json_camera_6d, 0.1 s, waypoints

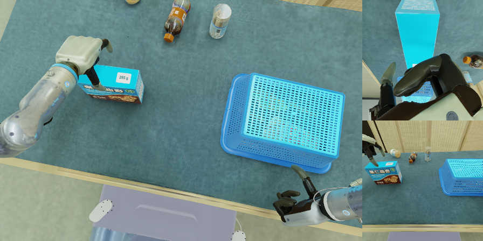R 273 161 672, 14 -55 83, -17 81 56, 95, tips -38 77 131, -45 157 135, -43 83 84, -52 90 63, -65 85 49. L -199 -135 686, 44 24 86, 10 -97 22, 98, tips 14 70 139, 29 156 149, 27 82 90, 50 87 92, 55 81 62. Camera 805, 3 -22 -97
{"right": {"position": [0.273, 0.161, 0.672], "rotation": [0.976, 0.218, -0.020, -0.169, 0.808, 0.564], "gripper": 0.095, "thumb": [-0.038, 0.077, 0.131], "index": [-0.045, 0.157, 0.135], "middle": [-0.043, 0.083, 0.084], "ring": [-0.052, 0.090, 0.063], "little": [-0.065, 0.085, 0.049]}, "left": {"position": [-0.199, -0.135, 0.686], "rotation": [-0.892, 0.013, 0.452, 0.099, -0.970, 0.223], "gripper": 0.098, "thumb": [0.014, 0.070, 0.139], "index": [0.029, 0.156, 0.149], "middle": [0.027, 0.082, 0.090], "ring": [0.050, 0.087, 0.092], "little": [0.055, 0.081, 0.062]}}

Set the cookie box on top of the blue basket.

{"right": {"position": [0.273, 0.164, 0.663], "rotation": [0.976, 0.219, -0.021, -0.173, 0.822, 0.543], "gripper": 0.101, "thumb": [-0.038, 0.077, 0.131], "index": [-0.045, 0.156, 0.135], "middle": [-0.043, 0.083, 0.084], "ring": [-0.052, 0.090, 0.063], "little": [-0.065, 0.085, 0.049]}, "left": {"position": [-0.200, -0.129, 0.685], "rotation": [-0.890, 0.003, 0.456, 0.107, -0.971, 0.215], "gripper": 0.096, "thumb": [0.014, 0.070, 0.139], "index": [0.029, 0.156, 0.149], "middle": [0.027, 0.082, 0.090], "ring": [0.050, 0.087, 0.092], "little": [0.055, 0.081, 0.062]}}
